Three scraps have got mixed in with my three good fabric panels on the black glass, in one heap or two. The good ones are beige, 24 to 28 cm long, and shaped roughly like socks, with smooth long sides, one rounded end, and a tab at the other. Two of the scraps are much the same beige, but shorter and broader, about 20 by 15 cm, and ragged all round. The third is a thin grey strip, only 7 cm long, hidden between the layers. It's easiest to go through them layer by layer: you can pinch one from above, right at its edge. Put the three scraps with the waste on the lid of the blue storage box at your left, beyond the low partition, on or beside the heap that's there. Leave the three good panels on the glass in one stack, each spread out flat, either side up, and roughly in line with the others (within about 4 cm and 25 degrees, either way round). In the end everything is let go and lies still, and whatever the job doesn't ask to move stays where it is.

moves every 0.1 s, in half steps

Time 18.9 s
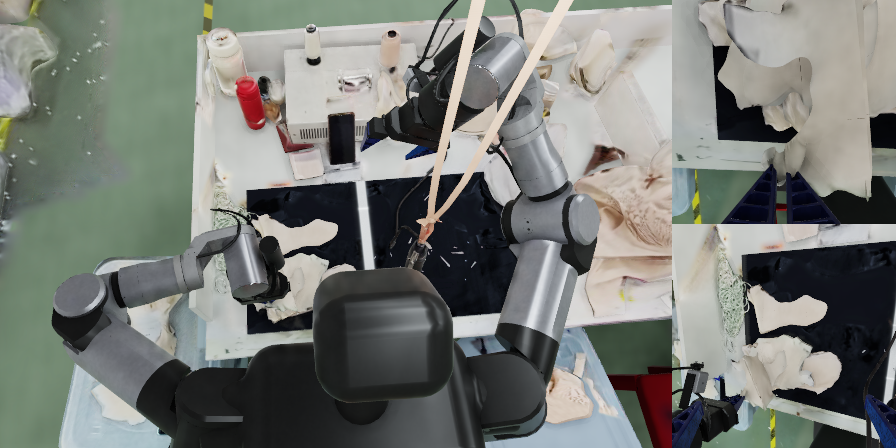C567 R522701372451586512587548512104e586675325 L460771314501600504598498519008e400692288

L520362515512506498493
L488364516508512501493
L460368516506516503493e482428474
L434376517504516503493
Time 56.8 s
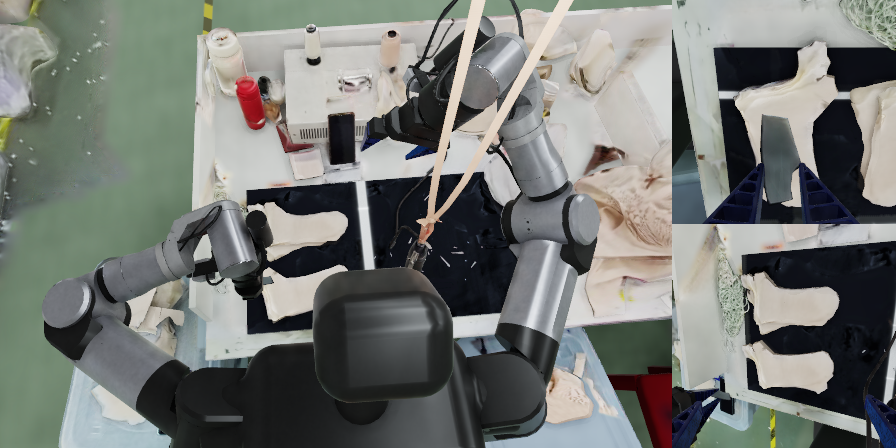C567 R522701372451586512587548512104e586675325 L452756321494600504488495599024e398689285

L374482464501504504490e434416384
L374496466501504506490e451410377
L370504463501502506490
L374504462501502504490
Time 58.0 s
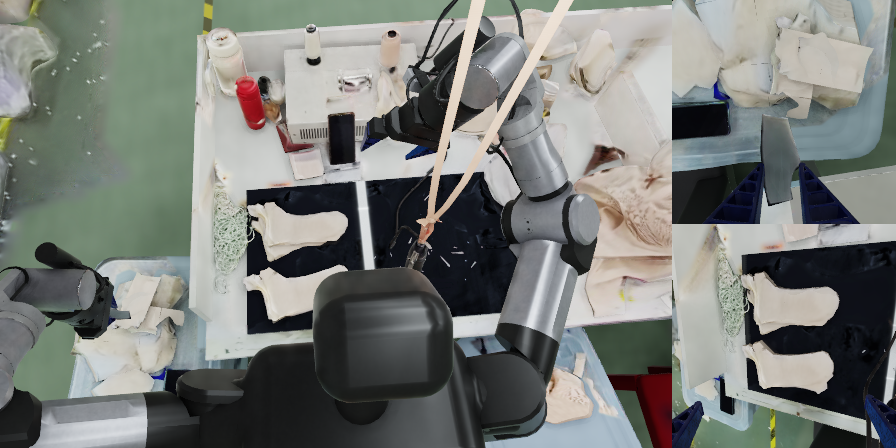C567 R522701372451586512587548512104e586675325 L374760301486599509499491600024e395651245

L407596470e473550528
L421612470499498504490
L451626478
L463630483
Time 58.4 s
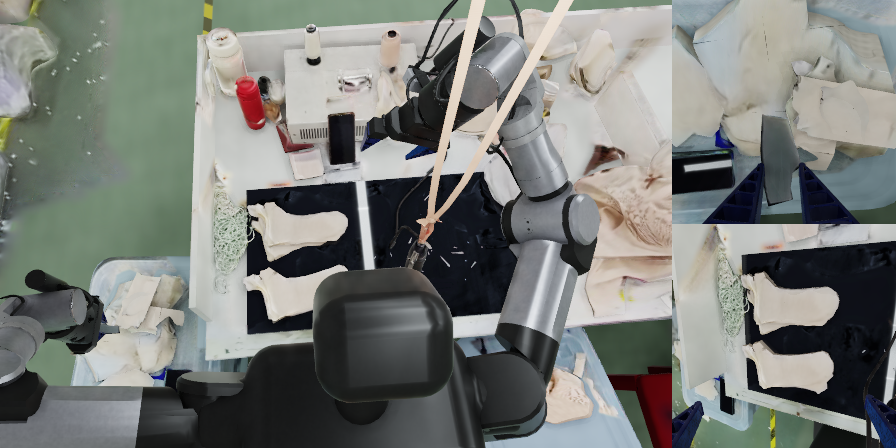C567 R522701372451586512587548512104e586675325 L362784297485598509500491600024e389665250

L474632485
L472630484
L474620485
L474610485
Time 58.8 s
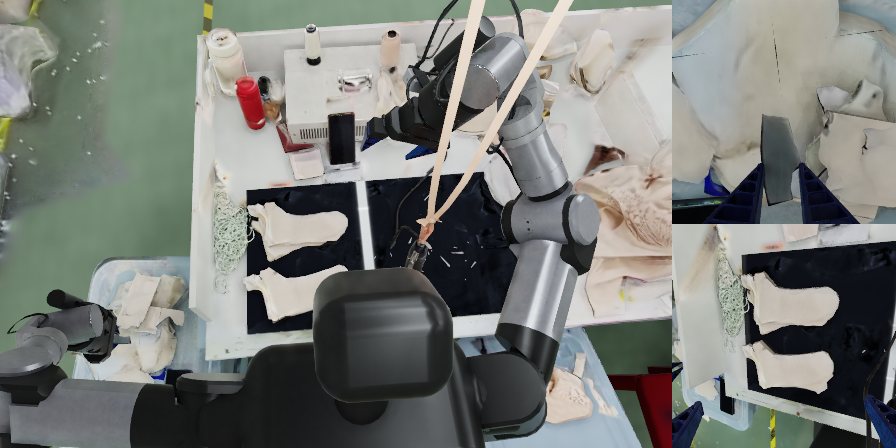C567 R522701372451586512587548512104e586675325 L358809295486599509500491600024e387686254

L478578489
L483554490
L487524496
L494508497
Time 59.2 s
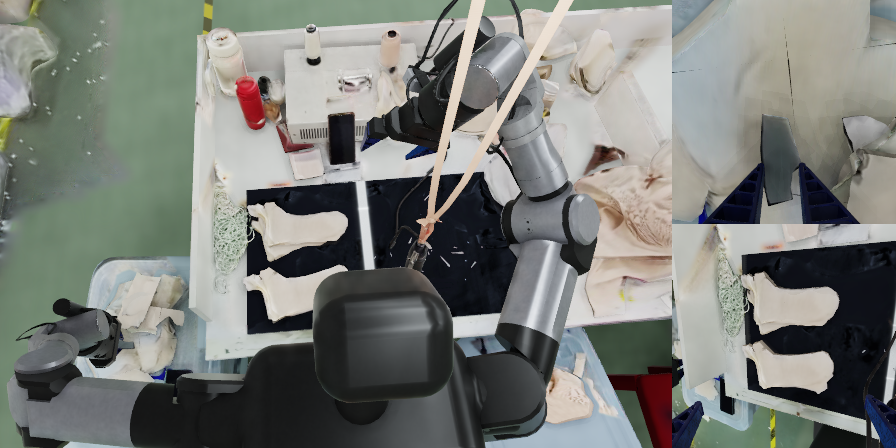C567 R522701372451586512587548512104e586675325 L356819294485599509499491600024e388697256

L494500499
L496500497
L497502496
hold
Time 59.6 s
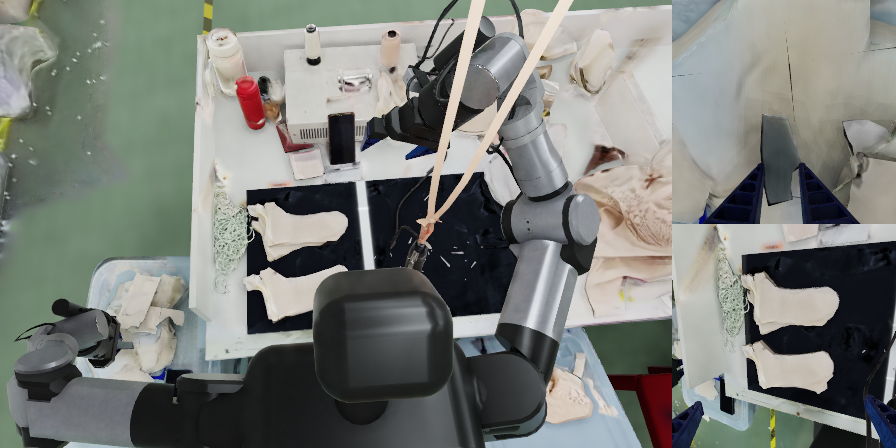C567 R522701372451586512587548512104e586675325 L355818294485598509499491600024e388697256

hold
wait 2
L500504500
L500508500
L500510500
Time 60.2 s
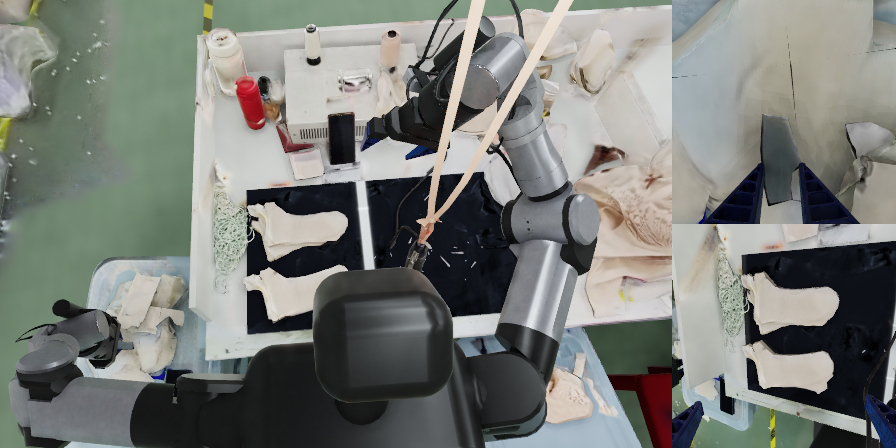C567 R522701372451586512587548512104e586675325 L355820294485598509499491600024e388698256

L500510500
L500510500
L500510500
L500510500
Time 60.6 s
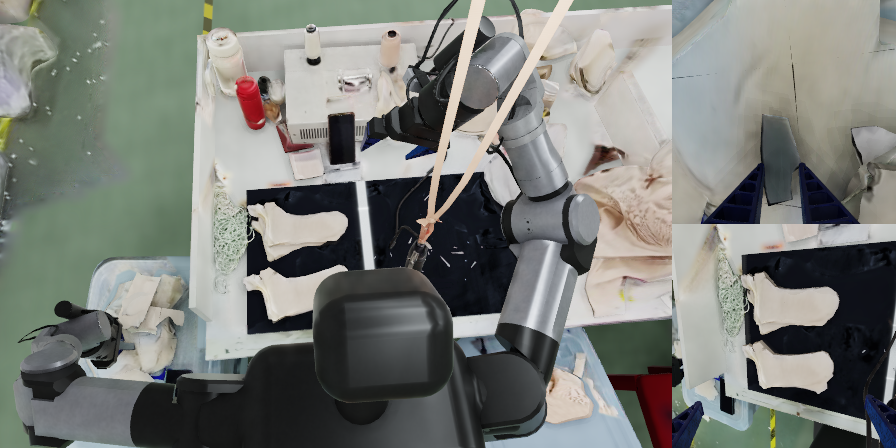C567 R522701372451586512587548512104e586675325 L355822294485598509499491600024e389700256

L500508500
L500510500
L500500500
L500500500
